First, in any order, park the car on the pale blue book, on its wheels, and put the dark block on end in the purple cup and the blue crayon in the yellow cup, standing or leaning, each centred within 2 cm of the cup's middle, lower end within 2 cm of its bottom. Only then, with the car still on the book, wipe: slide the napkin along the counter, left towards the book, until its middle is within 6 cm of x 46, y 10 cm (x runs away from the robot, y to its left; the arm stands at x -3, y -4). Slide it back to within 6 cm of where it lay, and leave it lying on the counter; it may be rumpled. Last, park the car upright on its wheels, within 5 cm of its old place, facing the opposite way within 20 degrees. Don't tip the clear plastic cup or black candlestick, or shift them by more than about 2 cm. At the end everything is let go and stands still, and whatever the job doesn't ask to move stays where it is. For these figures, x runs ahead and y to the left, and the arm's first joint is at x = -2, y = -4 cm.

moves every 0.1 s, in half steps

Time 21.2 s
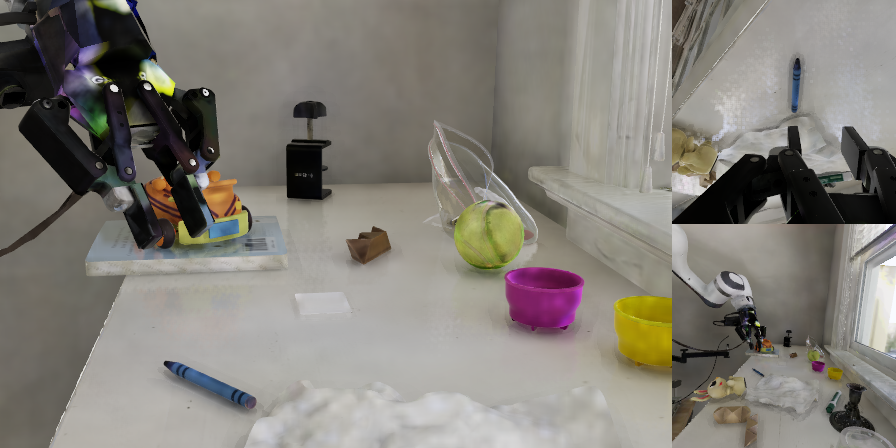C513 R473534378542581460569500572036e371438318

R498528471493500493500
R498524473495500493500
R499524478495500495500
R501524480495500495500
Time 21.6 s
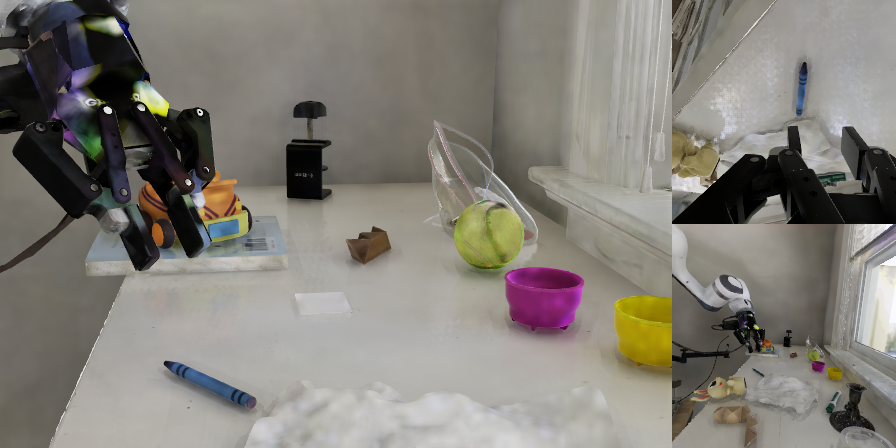C513 R472536376544579458569500572036e371438319

R501526480495500495500
R500524482
R500520484
R500514484
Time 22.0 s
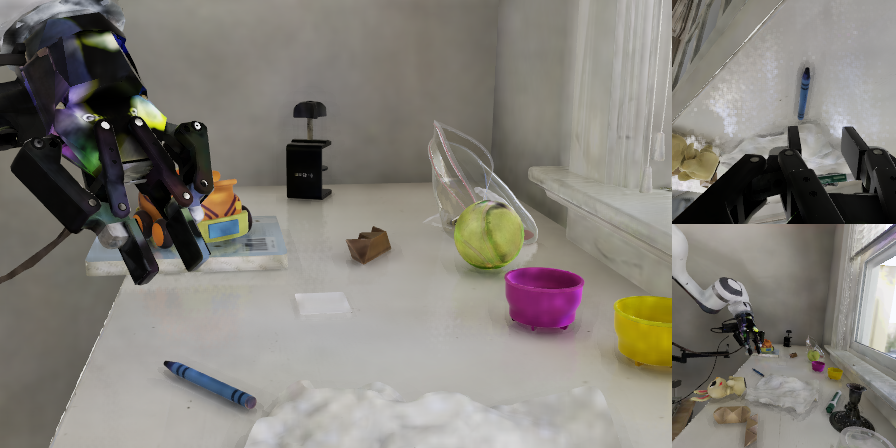C513 R472538376546578458569499573036e371438320

R502510484
R502510484
R502510484
R500508486
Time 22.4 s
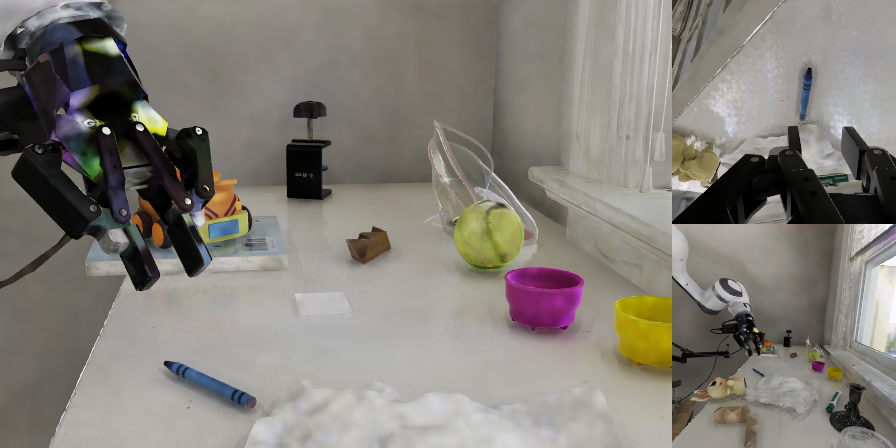C513 R472539375546578457569500572036e371438320

R499504490
R499500494
hold
R498496500
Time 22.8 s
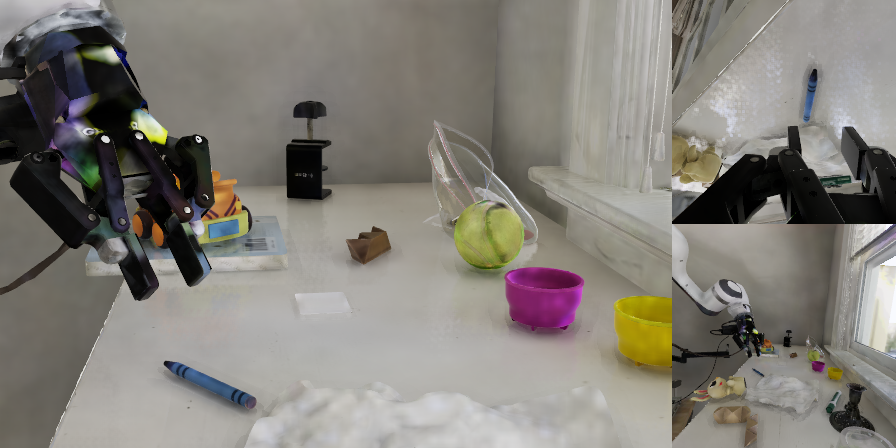C513 R472540374546578456569500572036e371438321

R500496500
hold
hold
hold
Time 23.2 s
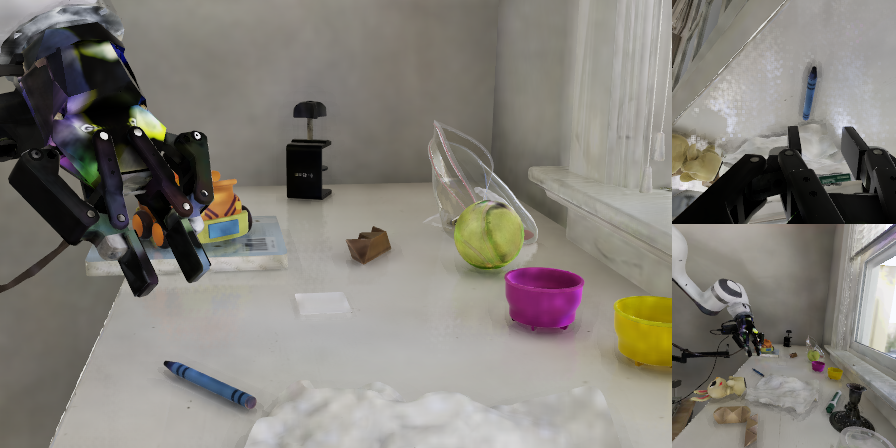C513 R472540374546577457569500572036e370438321

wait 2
R502510498
R505518495
R507544491
R512566487500498500500
R509576491
